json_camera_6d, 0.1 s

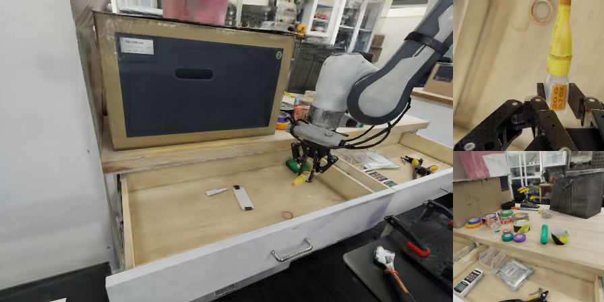R 246 72 677, -10 88 46, -74 -37 56, 27. Camera 311, 10 -88 -47
{"arm": {"position": [0.246, 0.072, 0.677], "rotation": [-0.669, 0.282, -0.688, -0.737, -0.375, 0.563], "gripper": 0.027}}

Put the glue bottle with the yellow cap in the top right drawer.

{"arm": {"position": [0.342, 0.038, 0.695], "rotation": [-0.664, 0.293, -0.687, -0.741, -0.376, 0.556], "gripper": 0.000}}
